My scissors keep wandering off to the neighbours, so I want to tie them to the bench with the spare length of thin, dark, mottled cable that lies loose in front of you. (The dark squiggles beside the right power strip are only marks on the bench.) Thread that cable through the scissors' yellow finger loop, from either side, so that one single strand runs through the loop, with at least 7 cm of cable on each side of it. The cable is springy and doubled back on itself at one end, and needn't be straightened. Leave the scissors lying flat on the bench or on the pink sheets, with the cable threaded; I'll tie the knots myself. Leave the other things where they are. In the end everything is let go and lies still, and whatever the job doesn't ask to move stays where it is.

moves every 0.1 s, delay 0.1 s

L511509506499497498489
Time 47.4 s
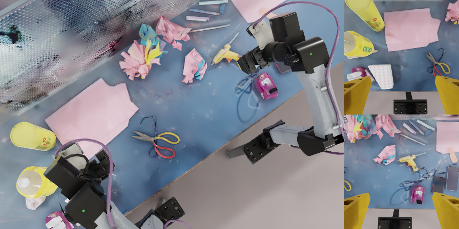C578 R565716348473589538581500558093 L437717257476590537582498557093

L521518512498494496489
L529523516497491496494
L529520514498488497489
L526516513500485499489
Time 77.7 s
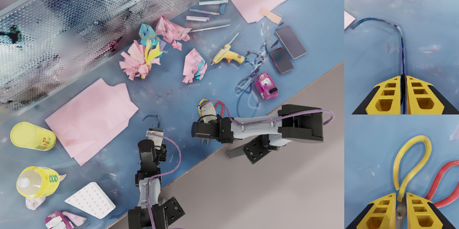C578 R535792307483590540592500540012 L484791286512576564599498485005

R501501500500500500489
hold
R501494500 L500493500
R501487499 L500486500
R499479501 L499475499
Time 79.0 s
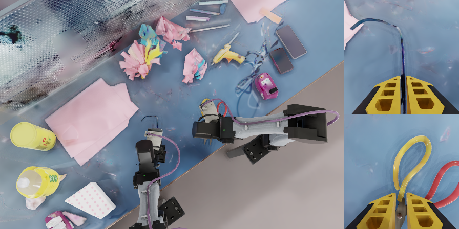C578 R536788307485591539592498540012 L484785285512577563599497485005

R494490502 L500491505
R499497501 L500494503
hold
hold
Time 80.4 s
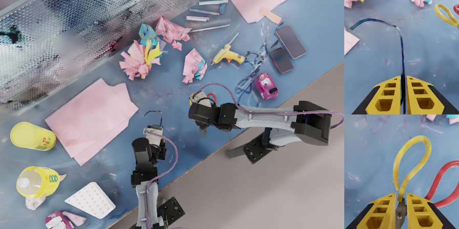C578 R526779312472593524581510558012 L488777289526568569596486477005

R460492499488472512490 L513485514508506485497
R461490499489472514490 L512486513507506485497
R460489499490472516490 L512485512507506485497
R462488499490471518490 L512484511507506486497
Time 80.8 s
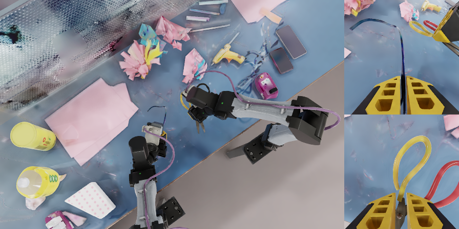C578 R520777314464593509568520570012 L491773292537560571593477471005

R463488499490471519490 L511484510507506486497
R464488499491472520490 L510484509507506486497
R465487498492472521490 L510484507507507486497
R466487497492472522490 L510484506506507486497
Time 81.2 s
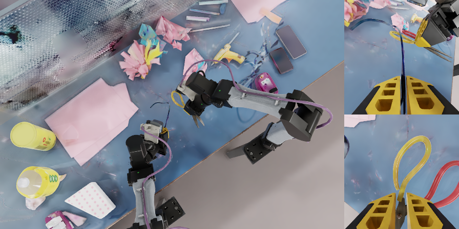C578 R513775317453588490546534582012 L494767294549548573587467464005

R468486497492472523490 L509484505506507486497
R470486497492473524490 L509485504506507487497
R473485496492473525490 L508485502505507487497
R476485494492474526490 L508486501504507487497
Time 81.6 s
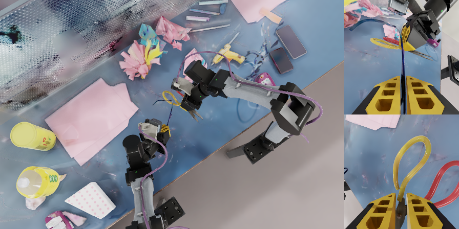C578 R508773319444579474523544587012 L496762295558538572580460456005

R477485493492475526490 L507487499504507487497
R480486490492475526490 L507488498503507488497
R481487489492476527490 L507490497503507488497
R485489486493476527490 L508493496501507488497
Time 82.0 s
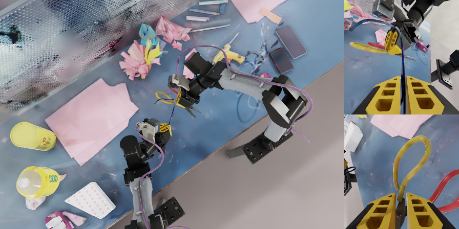C578 R503771320437567461497548587012 L498757295566528570573454450005

R488490485495477527490 L509496496499507489497
R490491483500479523490 L509502499495505490497
R492491483504482520490 L509506502493503492497
R493492484506485517490 L509508505492501494497
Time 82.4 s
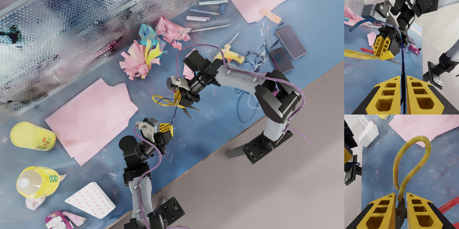C578 R502770318435559452475543586012 L500755295571523567567448447005

R494493486503488514490 L507507505494501496497
R494493485503489513490 L507509506493500496497
R493492484505489514490 L506512507490499495497
R493491483506488514490 L506514507488498494497
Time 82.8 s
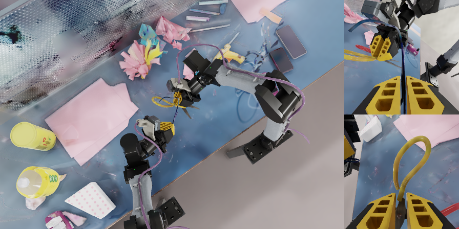C578 R502770317435559451466535587012 L501754296573523565564444448005

R493491485505490513490 L504514506489498495497
R494490488503492512490 L502514504491498497497
R495490490501494510490 L501514503492498498497
R495491490500495509490 L501514503493498499497
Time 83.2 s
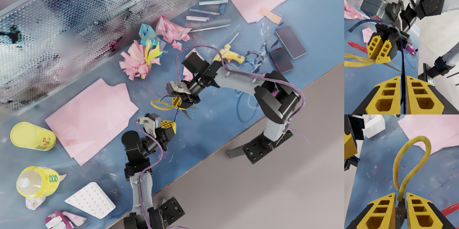C578 R502770316436559451460529587012 L502754297573523564563441450005

R496491490499496508490 L501514502494498499497
R496491490499496508490 L501514502494498499497
R496491490498496507490 L501511501495498499497
R496491492497497506490 L500507501497498499497
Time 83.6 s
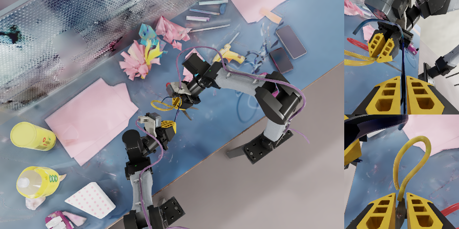C578 R501770315434557451458526587012 L503757297573526564563438453005

R497493494497497504490 L500504500
R499496496498498502490 L500503500
R500498497 L500502499
hold
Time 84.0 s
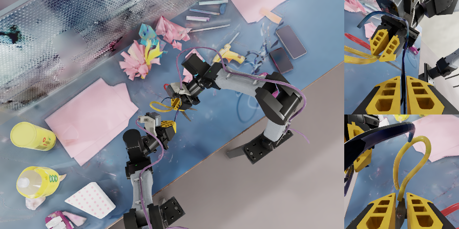C578 R500768313433554448455526585012 L503757298572526564563437455005

hold
hold
hold
hold
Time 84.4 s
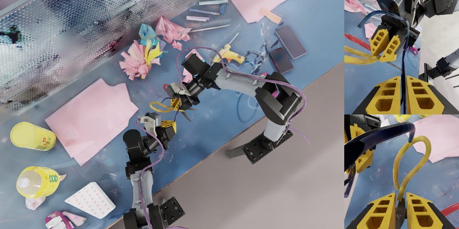C578 R500768313433553448454526585012 L503758298572526564563437455005

hold
hold
hold
R501502502501501500490 L500503498498500499497
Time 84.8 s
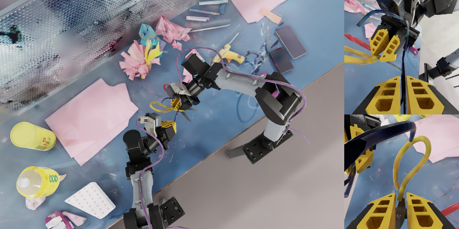C578 R500768313433553448454526585012 L503758297572526564563437455005

R501503504 L500505497496500499497
R502503505503501501490 L499506497494500498497
R502504506503501501490 L499507496493499497497
R502504506503501501490 L499507496493499498497
R501503506503502500490 L500505497494500498497
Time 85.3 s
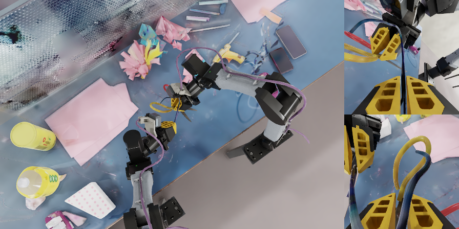C578 R500768313434553448453525585012 L503758297572527564563436456005

R501503505502502500490 L500505497495500498497
R501503505 L500504498496500499497
R501503506502502500490 L500503498496500499497
R500503505 L500503498497500499497
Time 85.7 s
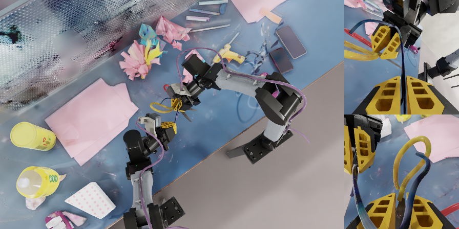C578 R501768313434554448453525585012 L503759297572528563562434458005

R500502505 L500502499
R500501504 L500500499
R500501503
R500501502
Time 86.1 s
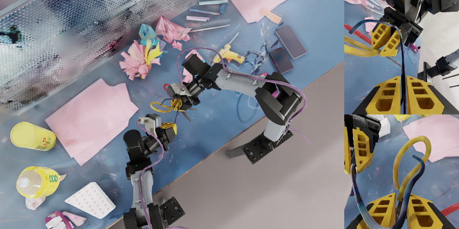C578 R501769314433554449454523586012 L503760296572529563562433459005

hold
L499498501
L499498501
L500498501
L500498501
L500498501
R505507499504498501490 L500505496497501500497
R510514498507495502490 L501512492493501501497
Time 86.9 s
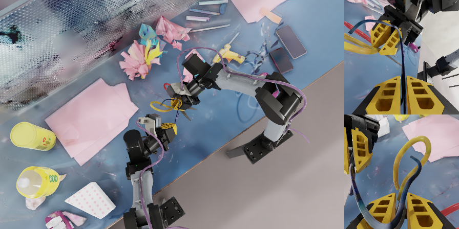C578 R501769314433554450454523586012 L503760296572529563562433460005

R512516500510495501490 L501516489490501500497
R510514504512496501490 L501517487489501500497
R508510507513497500490 L500516487489501500497
R507508509513498500490 L500515487489501499497
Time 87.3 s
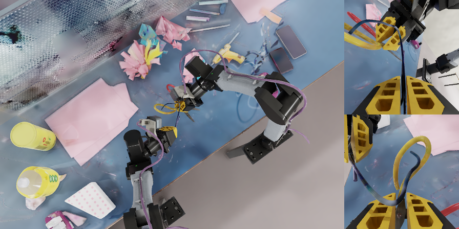C578 R504774314435558451452518586012 L503765293573534559561428467005

R508508510516497500490 L499513489488499498497
R510509510519496500490 L499511490487498496497
R512508510522495499490 L498506495486497496497
R513505511523494499490 L497502500486495496497
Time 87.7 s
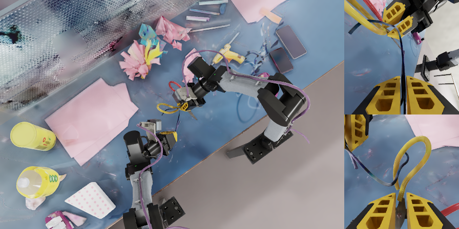C578 R508777316437566460450504586012 L504769289574540554559422478005

R512501513524494499490 L495499504486495497497
R511499513524494499490 L494499505487495499497
R509501511523494498490 L494501505486495499497
R507503509521493497490 L495504503486496500497
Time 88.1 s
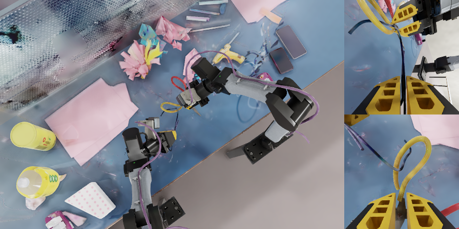C578 R511776320438574473446484582012 L502767291573544553557419488005

R504506507520493496490 L496507502485497501497
R502507506520493495490 L497508501485497502497
R501507504519493494490 L497509501486498503497
R500506504519493494490 L498510500486498504497
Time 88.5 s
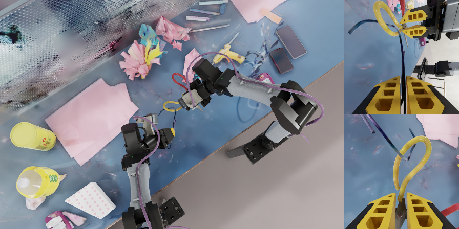C578 R513777321443580483440473576012 L501767292570551550558419500005

R500505505519493494490 L498511500486498504497
R501505506519493494490 L498511499486499505497
R500505505518493493490 L498511499487500507497
R500505504518494493490 L498512499487500508497
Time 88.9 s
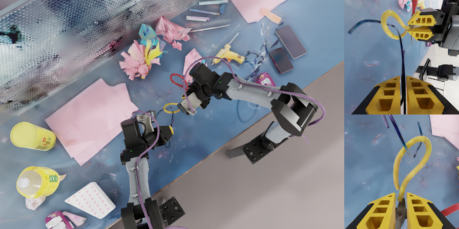C578 R513779322448585492434466567012 L499769294567559545561422510005

R499504503517494493490 L499513499488502510497
R498503502517494494490 L499514499489503511497
R502505497514493493490 L497515501491506515497
R506507491510493491490 L496516502493508518497
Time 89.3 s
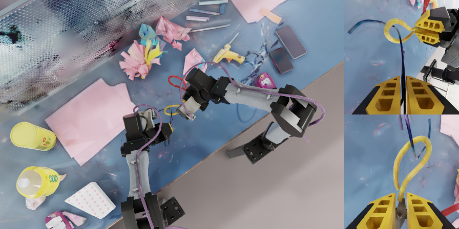C578 R513781322453588500428462559012 L499771295563567540567428516005

R504511490501493490490 L496517504499511519497
R502514490493494488490 L496518504503513519497
R503518494487497488490 L497522499505514517497
R501521496482498488490 L497524496506515515497
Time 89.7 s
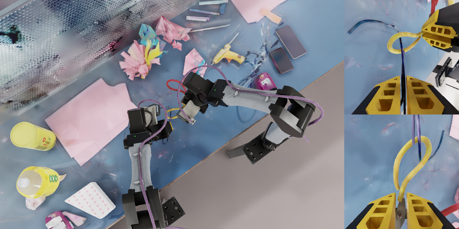C578 R513782319458591499423465554012 L498775297555576534578439510005

R505518494485498490490 L498519497505512511497
R507518494483499490490 L499521495506512510497
R507518491481499491490 L500522493506512510497
R505517491483499492490 L502520493505511509497
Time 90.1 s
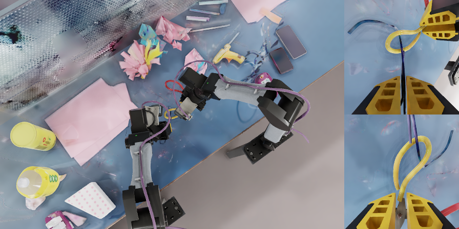C578 R512787320464592486422478558012 L496780296551579533585447497005

R507517491483499492490 L502518495505510508497
R507514489484499492490 L501516497505510507497
R505514490484499493490 L501517495504509507497
R506514490484500493490 L501517495504509507497
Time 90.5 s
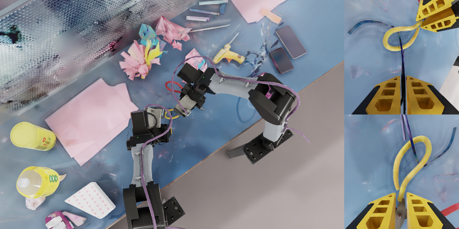C578 R513790320466591477422486561012 L496782296549580534587451489005

R507509491489499494490 L501513495502506505497
R506504493494498495490 L501509496500504504497
R505502493496498496490 L502508496499503503497
R504502493496498496490 L502508495499503503497
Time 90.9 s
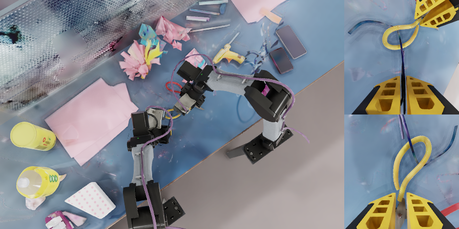C578 R513791321467590473422490562012 L496784296548581534588454485005

R505502493496498496490 L502508495499503502497
R505502493496498496490 L502508495499503502497
R504502493496498496490 L502508495499503502497
R504502493496498496490 L502507496498502502497
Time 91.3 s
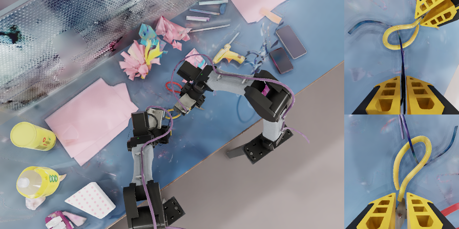C578 R513791321467590473422490562012 L496784296548581534588455484005

R504502493496499496490 L502506496
R504503494496499497490 L501503497
R503505495497500497490 L500502498
R502504496497500498490
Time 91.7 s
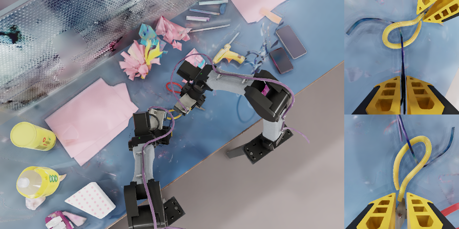C578 R514791320469591471421493561012 L496785295547582532588456483005

R501502497
hold
hold
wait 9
R501501499500500500523 L500500500500500500533
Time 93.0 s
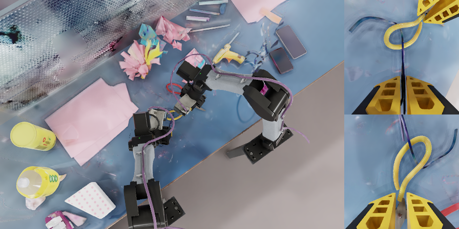C578 R514791319470590470421494561012 L496786295547582532588456483005

R501501499500500499523 L500500500500500500533
R501501500500500499518 L500500500500500500521
R502502502
R501502503
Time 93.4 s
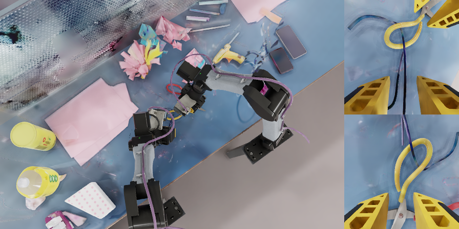C578 R514791318469590468421495561034 L496786295547582532588456483036

R501502503
R503489505 L497486498
R505476507 L495473496
R508456512 L487453492
R511439517503499501500 L481433491504500500500
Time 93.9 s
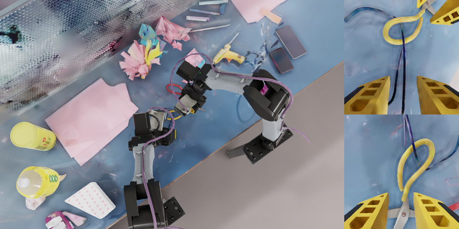C578 R515789318472590466421499561034 L496784292548584527588455486036

R517430522504499502500 L473424488506500500500
R521429521504499502500 L473427481505502500500
R520452510503498500500 L485451480502503498500
R516473501501497499500 L498472484500504497500
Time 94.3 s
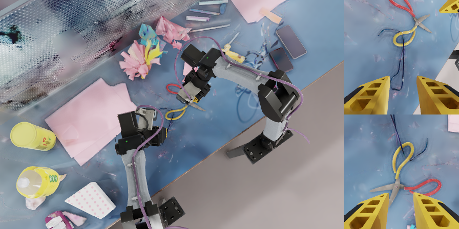C578 R517772326468590469423495563034 L487766291544583534590458486036

R511487496501497499500 L506484489500504497500
R506489498502497500500 L505485495502503497500
R502489500503498501500 L504484500504503498500
R501489501504498502500 L503484502505502498500
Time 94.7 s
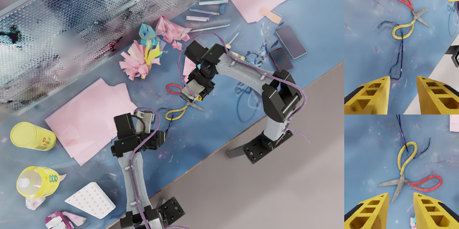C578 R520769325471590466422499562034 L487764287546584529589456486036

R500489502504499502500 L502485503505502498500
R500490503504499502500 L501487503505501499500
R500494503 L499492502503500500500
R500498502 L499497501
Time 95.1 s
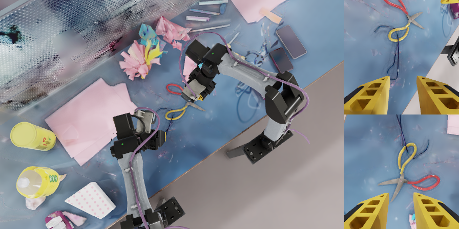C578 R520766326470590469421495561034 L487761288548582532588456482036

hold
hold
hold
hold
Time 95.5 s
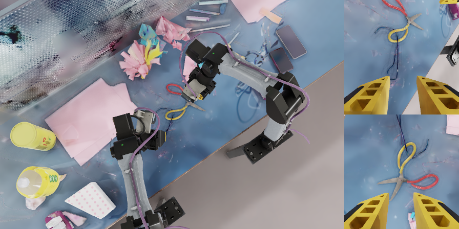C578 R520766326470590469421495561034 L487760288548582532588456482036

hold
hold
hold
hold
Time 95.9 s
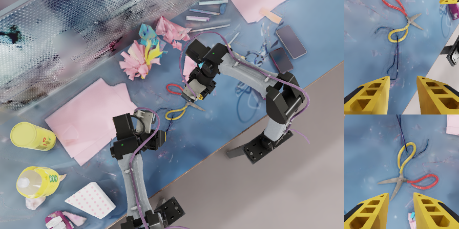C578 R520766326470590469421495561034 L487760288548582532588456482036

hold
hold
hold
hold
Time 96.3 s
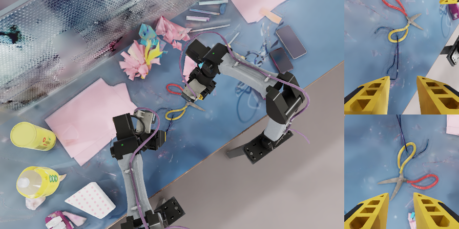C578 R520766326470590469421495561034 L487760288548582532588456482036

hold
hold
hold
hold
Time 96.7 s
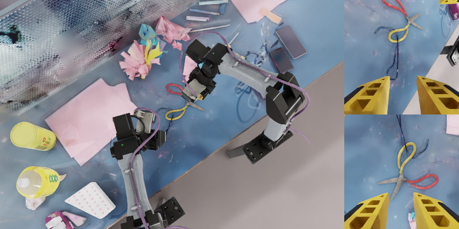C578 R520766326470590469421495561034 L487760288548582532588456482036

done
